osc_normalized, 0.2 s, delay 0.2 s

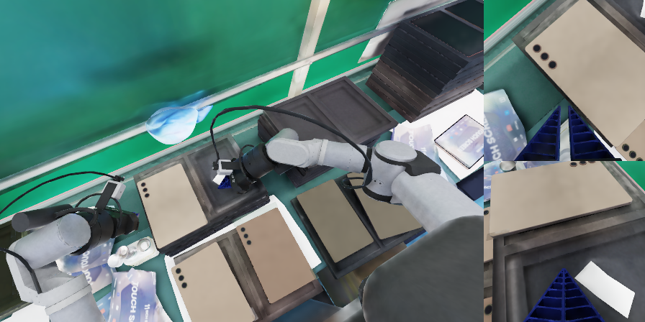R 481 47 110, 16 73 -66, 96 -27 -6, 0. L 504 319 164, 35 -34 -88, -66 -75 3, 12. Camera 195 115 868, 40 -21 -89, -47 -88 0

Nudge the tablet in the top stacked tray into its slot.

[-0.005, -0.005, -0.022, 0.000, 0.000, 0.000, 1.00, 0.020, -0.003, -0.037, 0.019, 0.025, -0.036, 1.00]
